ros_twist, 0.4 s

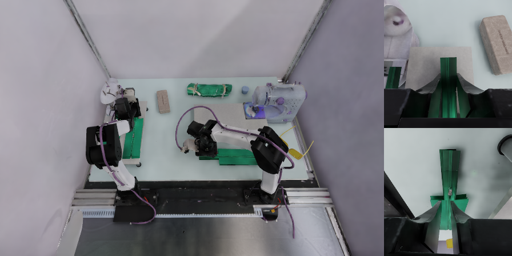R 200 -63 58, 1 4 -100, 100 -1 1, 16. L 472 355 93, 90 3 -43, 3 -100 0, 25. Camera -183 19 958, 51 2 -86, 0 -100 -2

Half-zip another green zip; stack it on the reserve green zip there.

right_twist: {linear: {x: 0.000, y: 0.000, z: -0.002}, angular: {x: 0.00, y: 0.00, z: 0.00}}
right_gripper: {position: 0.016}
left_twist: {linear: {x: -0.001, y: 0.001, z: 0.001}, angular: {x: 0.00, y: 0.00, z: 0.00}}
left_gripper: {position: 0.013}
